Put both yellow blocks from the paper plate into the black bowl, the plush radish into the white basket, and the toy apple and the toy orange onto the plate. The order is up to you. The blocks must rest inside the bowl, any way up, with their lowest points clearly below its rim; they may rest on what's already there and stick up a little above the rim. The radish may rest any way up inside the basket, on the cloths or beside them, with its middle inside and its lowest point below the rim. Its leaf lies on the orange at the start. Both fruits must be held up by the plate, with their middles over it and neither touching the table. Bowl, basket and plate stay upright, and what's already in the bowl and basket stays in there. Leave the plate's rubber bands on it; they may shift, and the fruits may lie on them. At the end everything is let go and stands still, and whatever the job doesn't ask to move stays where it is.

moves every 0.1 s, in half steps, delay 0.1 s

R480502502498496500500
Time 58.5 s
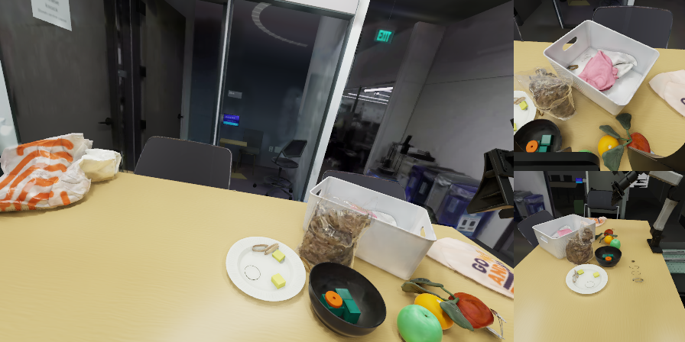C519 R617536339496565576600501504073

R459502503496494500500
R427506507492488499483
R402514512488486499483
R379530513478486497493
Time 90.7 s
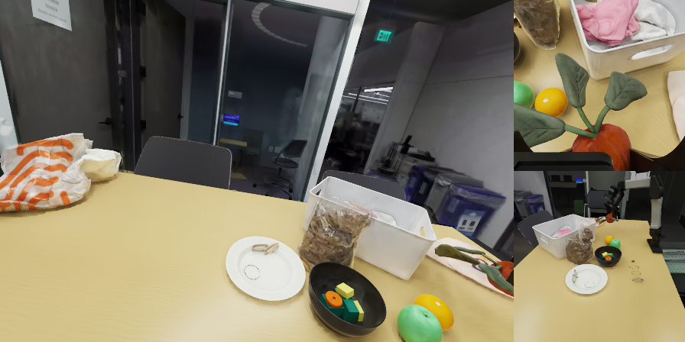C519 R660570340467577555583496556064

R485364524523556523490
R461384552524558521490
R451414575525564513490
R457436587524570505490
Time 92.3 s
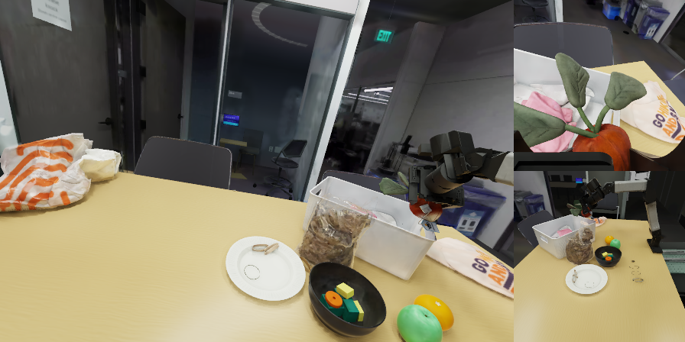C519 R633559392549550572587478456064

R517588605508510483490
R514598580505508489490
R512590550503508494490
R510582533502508498490
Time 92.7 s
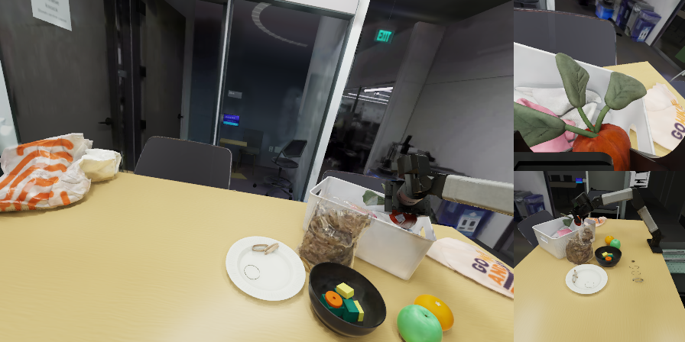C519 R634577404553548570585473454064

R511572522500508500490
R512572516498508502490
R513570512496508502490
R513566508496508502490
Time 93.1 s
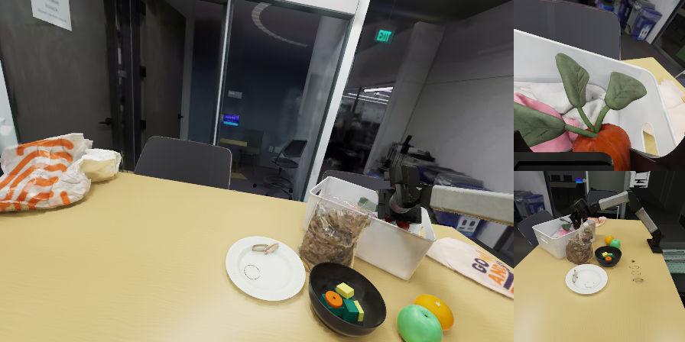C519 R634585406553549569585474454064

R513554506496508502490
R513546506498508502490
R513538506498508502490
R513530506498506500490
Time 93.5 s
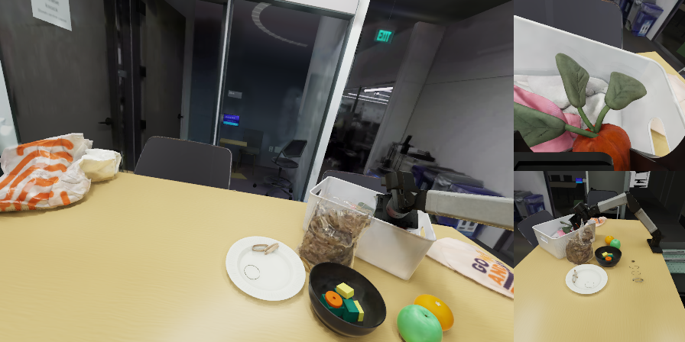C519 R634589406553551568584474453064

R513528506500506500490
R513526506
R511526505
R513526506498506500490
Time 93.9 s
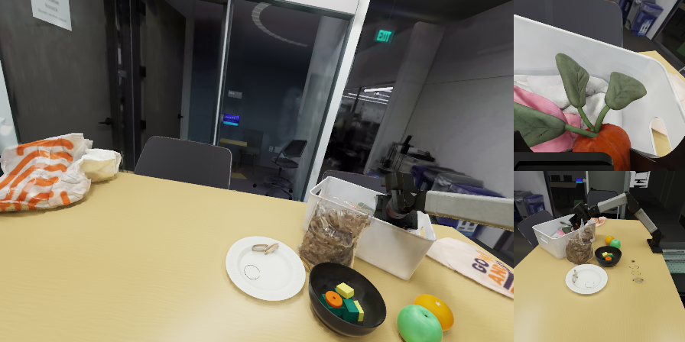C519 R634589406553551568584474453064

R512524503
R508514503
R503498504
R499492506
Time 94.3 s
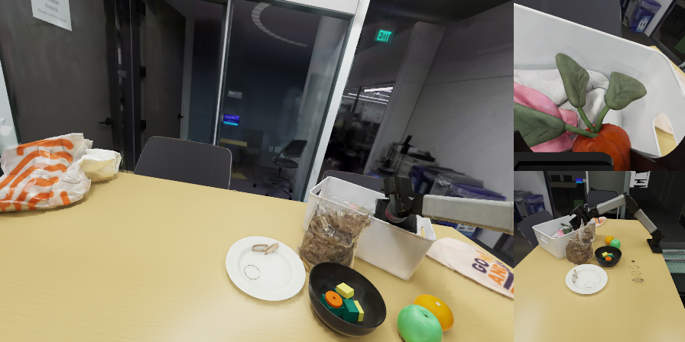C519 R636593406555552566583473451064

R498492504
R500494502
R498494500
hold
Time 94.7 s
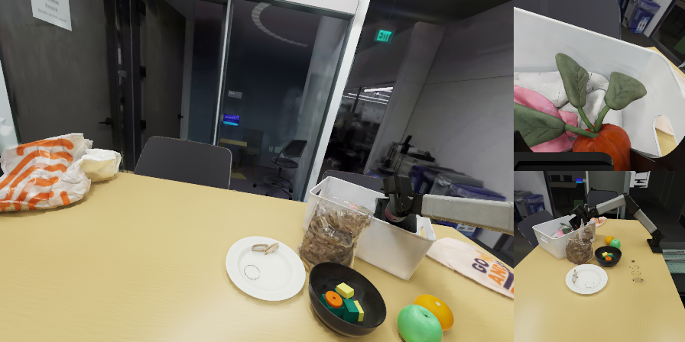C519 R636593407555551566583474451064

hold
hold
hold
hold
R498500498498500500514
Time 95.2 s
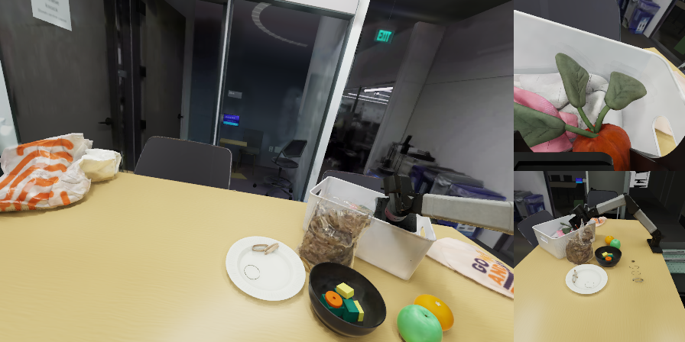C519 R636592407555551566583474451064

R500498498498500500511
R500496498498500500511
hold
R498478498500498498500
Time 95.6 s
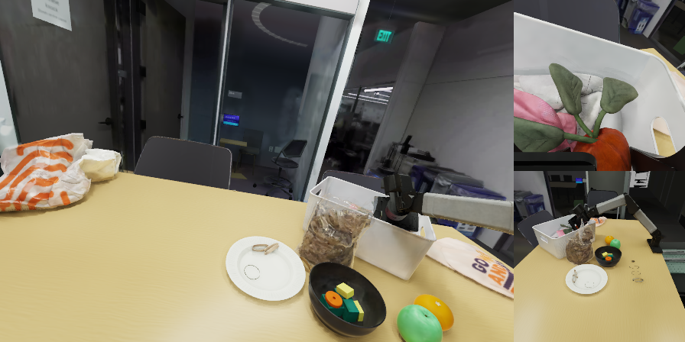C519 R636591407556551566583474451075

R498458498
R498414500507496495500
R500376500513496494500
R500340486517494490500
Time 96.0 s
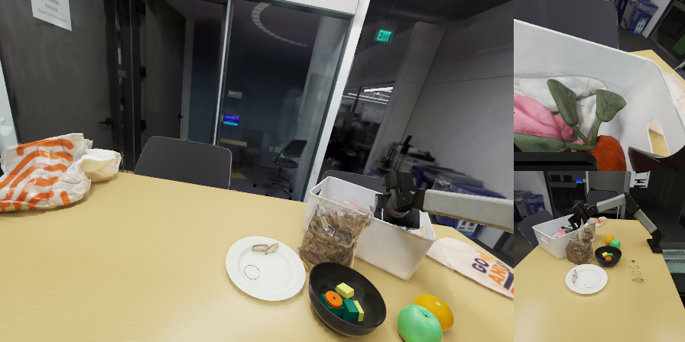C519 R636587408556550566582474450075

R502306470520492488500
R501304426515492492500
R499316389510492497500
R497370346504486500500
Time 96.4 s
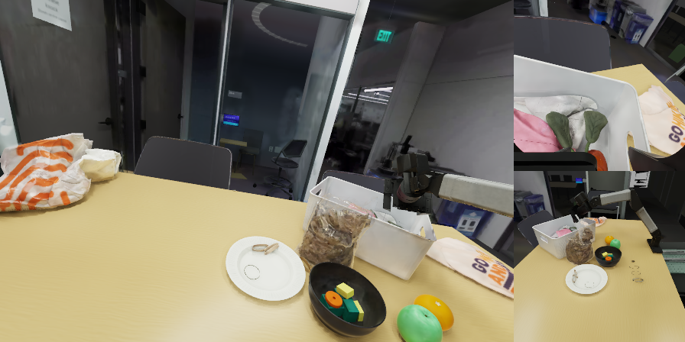C519 R637564401556544570582475449075

R491428326498478504500
R477482322493466507500
R467500339497458512500
R459520356498448518500
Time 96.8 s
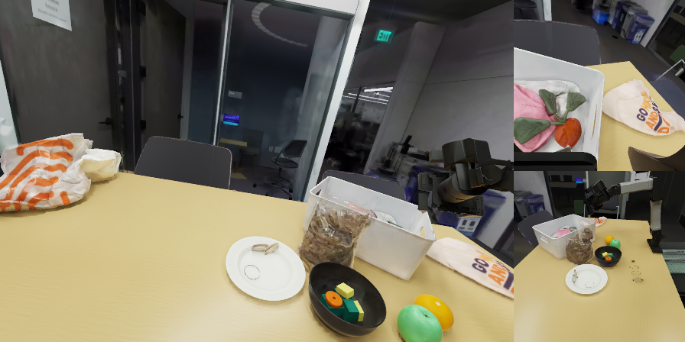C519 R636558370549549572587475458075

R454534365499440522500
R456558382495434524500
R455580392491428525500
R451590409485424524500
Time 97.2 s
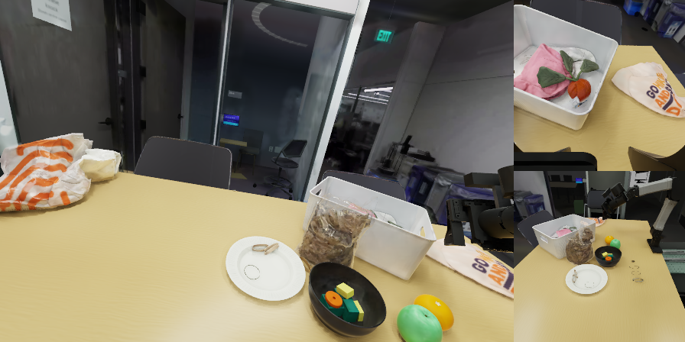C519 R633567347526559577597483480075

R448594417481420524500
R446582427479420522500
R449576425476422517500
R450560431478432513500
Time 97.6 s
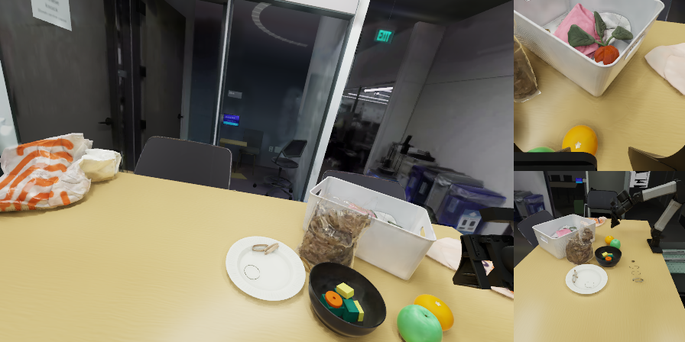C519 R631581336497570572599494510075

R455552438481442510500
R463540453485458508500
R472532464491470505500
R479526473493480505500
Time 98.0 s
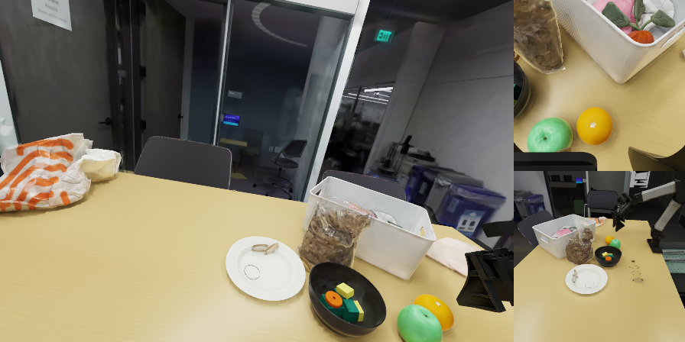C519 R627585331482574564596498529075

R485520478496486503500
R486518480498488504500
R488518482498490504500
R490514485498492504500
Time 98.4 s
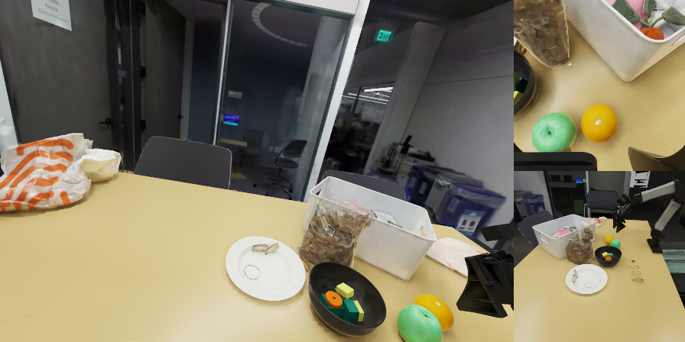C519 R626588329478575562594500533075

R493504491
R496496500
R500494500
R500494500
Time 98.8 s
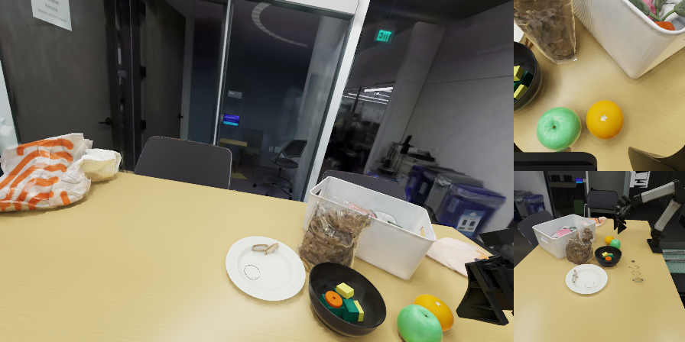C519 R625589328476575561593501536075

R502496500
R502496500
hold
hold
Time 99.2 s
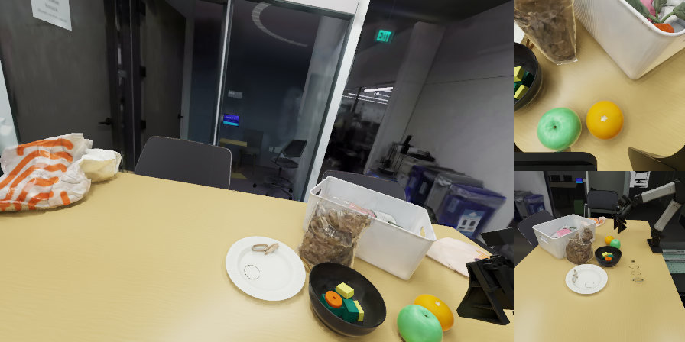C519 R625588328476575562593501536075

hold
R498508520
R493516537
R491532561
R490542583502500498500
R495542578506502497500
R501536571513504495500
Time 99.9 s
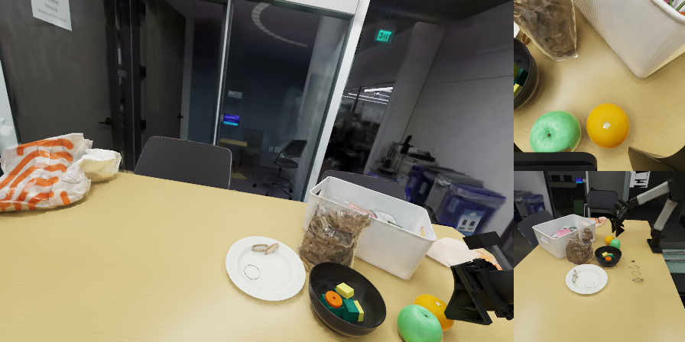C519 R622597333473578556592505538075

R507524557515506496500
R505528543513506495500
R503530529506506497500
R501528522504506497500
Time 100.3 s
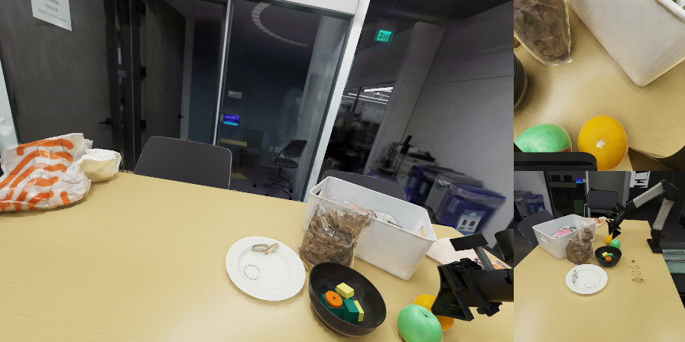C519 R623601337474576560592502538075

R503516523504506498500
R502510520504506498500
R502508518
R502510516
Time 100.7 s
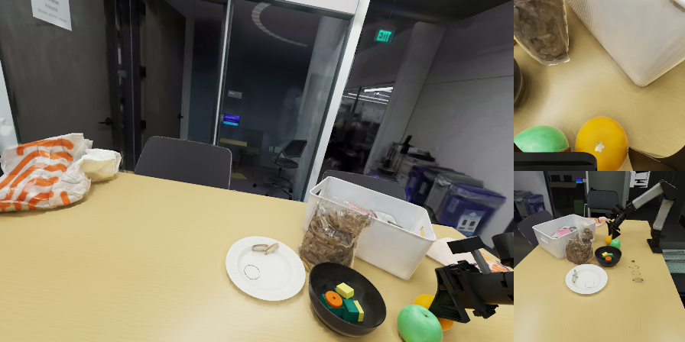C519 R623601338474575561593501538075

R502510514
R501512512
R501510510
R501504508
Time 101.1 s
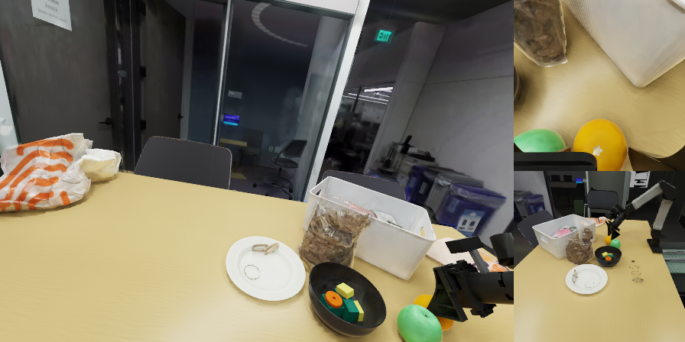C519 R623603339475575561593501536075

R502500504
hold
hold
hold
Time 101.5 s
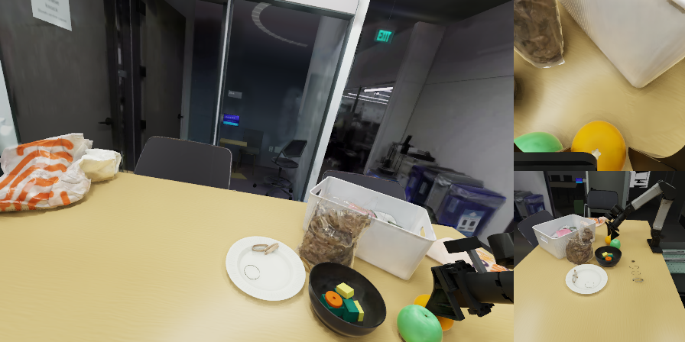C519 R623603340476575562594500535075

hold
R498500500500498500460
R500500500500498500460
R500500500500498500460
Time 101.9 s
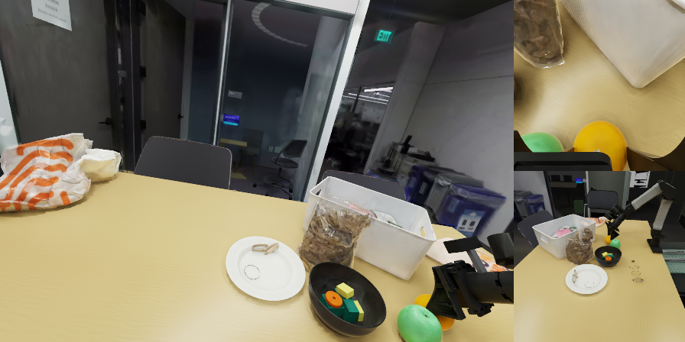C519 R623603340476575562594500535064

R500500500500498500460
R500500500500498500460
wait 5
R498478500
R498458500
R498422500
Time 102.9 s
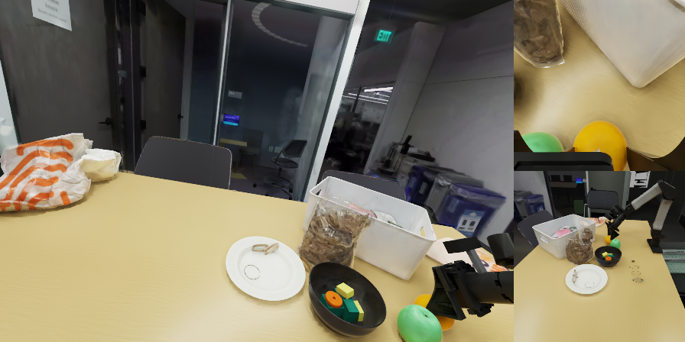C519 R623603340476576561594501535064

R500386502
R490350503506498499490
R478332495504496498490
R437356484500492500490
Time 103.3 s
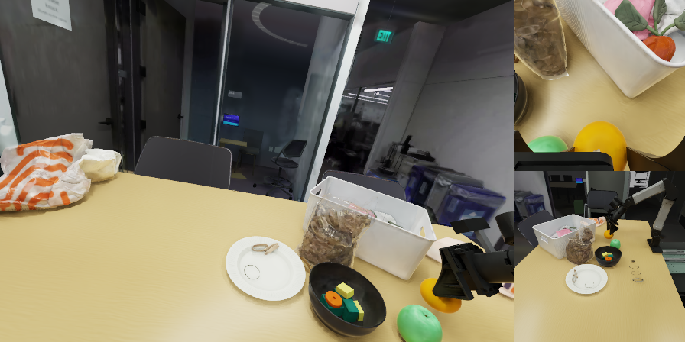C519 R623584343476573564593499536064

R404390474496490502490
R369442466492488503490
R355474468492490503490
R354484478496492503490
